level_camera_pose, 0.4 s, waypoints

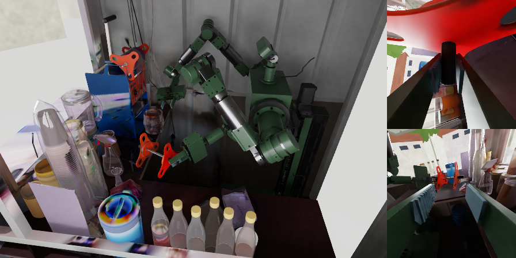R -138 665 1189, -14 15 -98, -97 20 17, 48. L -86 739 831, -84 34 -43, 19 92 35, 17. Camera 905, 0 56 83, 100 0 0
R466666547486515402403520517048 L478685458416534457519592535017

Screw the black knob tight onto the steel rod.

R466666547486515402404520517048 L493707440446535423502592540000
